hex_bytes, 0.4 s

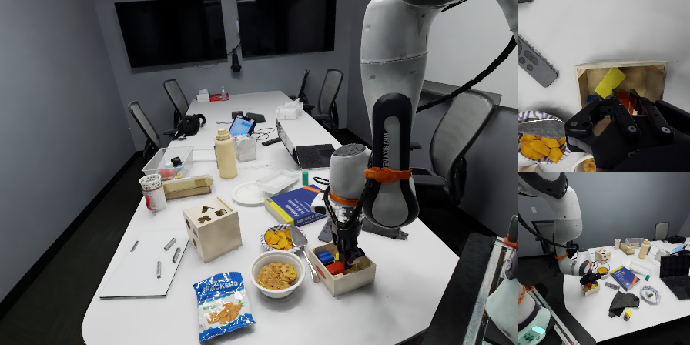R 196 571 592, 4 100 5, 26 3 -97, 28. Camera 618, -4 42 91, 100 9 0

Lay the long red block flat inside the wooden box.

7FF80080B80080080081F
